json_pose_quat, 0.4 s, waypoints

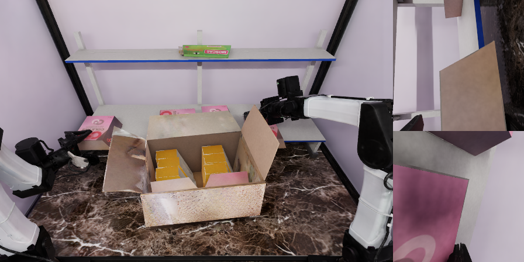R 529 -262 153, 73 26 -63, 60 21 77, 0. L 385 396 133, 83 -55 -9, -8 5 -100, 75. Camera -173 0 653, 76 1 -65, 0 -100 -1
{"right": {"position": [0.529, -0.262, 0.153], "rotation": [0.246, 0.520, 0.739, 0.351], "gripper": 0.000}, "left": {"position": [0.385, 0.396, 0.133], "rotation": [0.319, -0.353, 0.650, -0.593], "gripper": 0.075}}

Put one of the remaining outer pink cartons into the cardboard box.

{"right": {"position": [0.477, -0.274, 0.200], "rotation": [0.242, 0.517, 0.743, 0.349], "gripper": 0.019}, "left": {"rotation": [0.320, -0.353, 0.648, -0.595], "gripper": 0.066}}
